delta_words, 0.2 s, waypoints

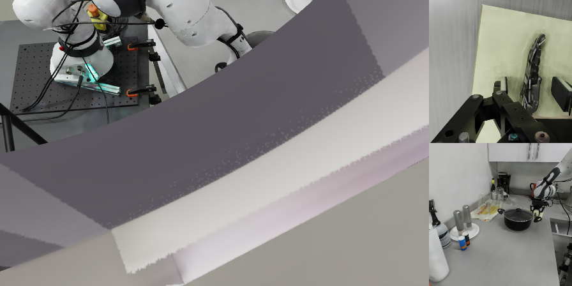R 143 1082 484, -1 100 0, 88 1 47, 53. Camera 1100, 0 92 38, 100 0 0

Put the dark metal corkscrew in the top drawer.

R right 2 down 4 near 1 tipright 1 open 1
